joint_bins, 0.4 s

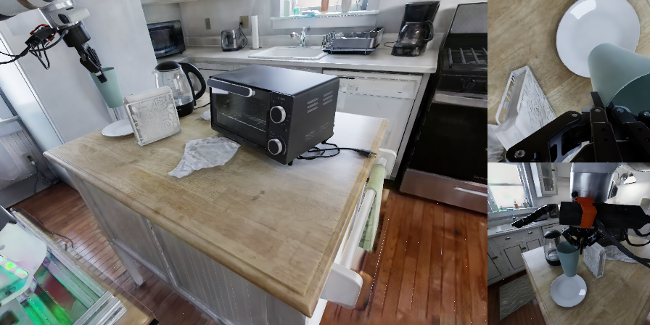R joints 17 -1 16 -128 -12 135 82, 484 285 223, 21 -4 -98, 64 76 11, 4. Camera 30 -583 391, 69 47 -55, 52 -85 -8

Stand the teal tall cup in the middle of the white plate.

129 133 128 126 123 135 133 0
